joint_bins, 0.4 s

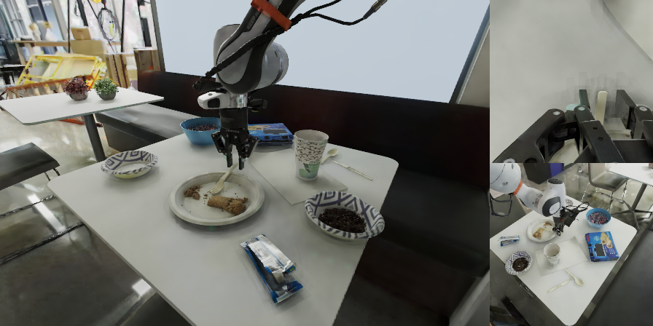R joints -5 54 5 -91 -7 144 -100, 670 2 30, -3 0 -100, -97 -24 2, 34. Camera 268 471 345, 55 -70 -45, -79 -62 0

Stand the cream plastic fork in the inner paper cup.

128 132 128 130 128 130 128 99
